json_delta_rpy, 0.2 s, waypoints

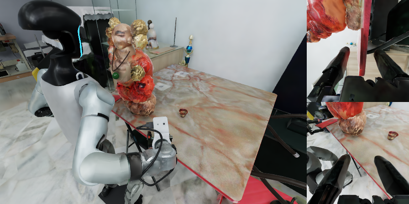R 131 -263 432, 67 62 -40, 67 -74 -1, 51. L 183 200 325, 88 -48 -1, -2 0 -100, 50. Camera -192 -468 854, 67 46 -58, 57 -82 0

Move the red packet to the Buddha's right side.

{"right": {"position": {"x": -0.9, "y": 0.3, "z": -1.0}, "rotation": {"roll": -0.2, "pitch": 0.0, "yaw": -0.7}, "grip": 0.64}, "left": {"position": {"x": 2.3, "y": -2.1, "z": 1.2}, "rotation": {"roll": -0.3, "pitch": -0.7, "yaw": -0.2}, "grip": 0.64}}
